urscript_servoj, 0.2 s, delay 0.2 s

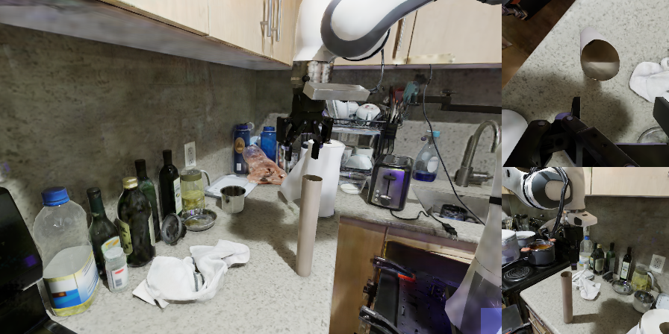R joints 2 -25 -1 -143 -1 120 37, 416 2 320, 2 0 -100, 60 80 1, 73. Camera 221 561 486, 49 -81 -32, -85 -53 2
servoj([0.0348, -0.4295, -0.0238, -2.4991, -0.0218, 2.1004, 0.6533])
rq_move(44)

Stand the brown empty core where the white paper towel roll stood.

servoj([0.0394, -0.5128, 0.0031, -2.5523, -0.0141, 2.0503, 0.7335])
